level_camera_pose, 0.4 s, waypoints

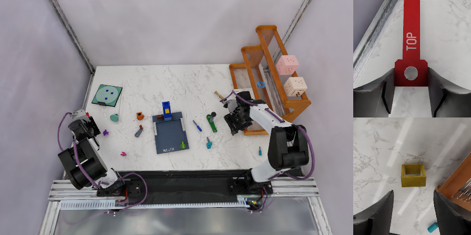R 302 904 443, -7 98 19, 88 -3 48, 52. L -466 910 461, -38 51 77, 90 0 45, 41. Camera 953, -1 87 50, 100 1 0
R576726361493598519588497548052 L384727365462551577590500545041

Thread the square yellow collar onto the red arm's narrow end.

R575725362488597522588500548053 L384728365462552577590500545000
